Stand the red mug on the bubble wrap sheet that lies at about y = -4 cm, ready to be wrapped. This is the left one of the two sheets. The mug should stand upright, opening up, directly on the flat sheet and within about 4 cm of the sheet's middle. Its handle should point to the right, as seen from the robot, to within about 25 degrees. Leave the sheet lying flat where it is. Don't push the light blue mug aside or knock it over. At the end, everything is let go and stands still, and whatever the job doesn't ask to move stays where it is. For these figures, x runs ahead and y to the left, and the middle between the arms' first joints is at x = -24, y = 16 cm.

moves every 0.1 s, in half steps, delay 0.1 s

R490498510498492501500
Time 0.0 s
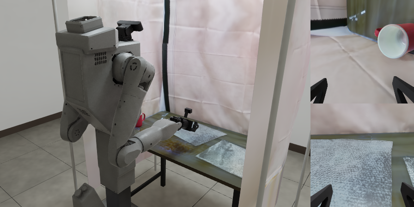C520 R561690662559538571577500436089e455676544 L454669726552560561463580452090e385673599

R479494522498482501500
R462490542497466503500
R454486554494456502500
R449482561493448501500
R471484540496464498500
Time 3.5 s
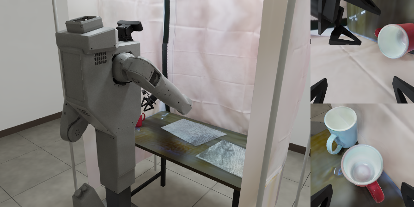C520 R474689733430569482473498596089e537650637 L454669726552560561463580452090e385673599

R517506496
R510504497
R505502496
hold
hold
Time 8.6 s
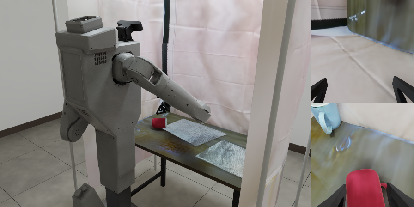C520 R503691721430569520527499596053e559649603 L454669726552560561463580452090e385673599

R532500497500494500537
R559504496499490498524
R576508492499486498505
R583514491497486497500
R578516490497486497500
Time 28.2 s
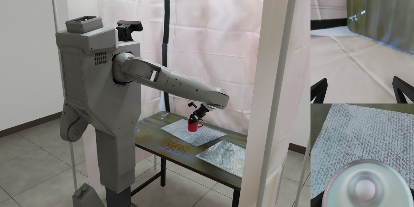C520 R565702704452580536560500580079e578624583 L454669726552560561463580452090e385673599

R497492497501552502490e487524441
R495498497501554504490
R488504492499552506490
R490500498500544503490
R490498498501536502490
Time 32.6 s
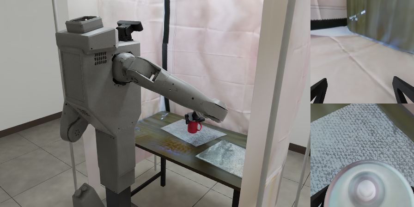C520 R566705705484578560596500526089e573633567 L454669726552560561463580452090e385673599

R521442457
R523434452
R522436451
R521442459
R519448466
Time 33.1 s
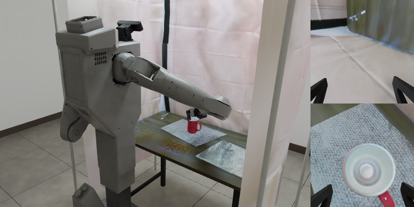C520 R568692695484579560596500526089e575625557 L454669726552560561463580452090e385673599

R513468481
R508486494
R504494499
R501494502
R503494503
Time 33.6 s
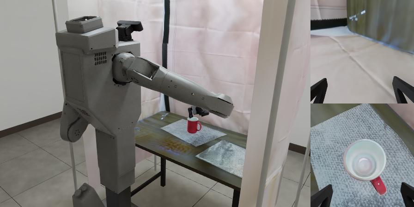C520 R570687691485579560597499526089e576621553 L454669726552560561463580452090e385673599

R504494502
R501496502
hold
hold
hold
hold
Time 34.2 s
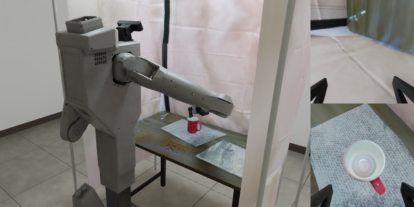C520 R570687691485578560597499526089e576621553 L454669726552560561463580452090e385673599

hold
hold
hold
hold
hold
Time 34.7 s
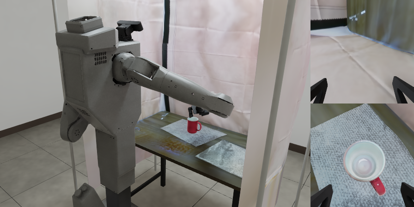C520 R570687691485578560597499526089e576621553 L454669726552560561463580452090e385673599

hold
hold
hold
hold
hold
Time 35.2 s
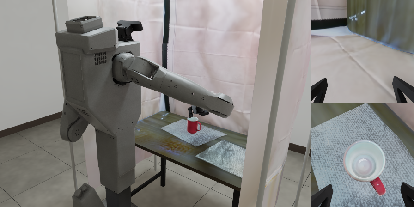C520 R570687691485578560597499526089e576621553 L454669726552560561463580452090e385673599

done
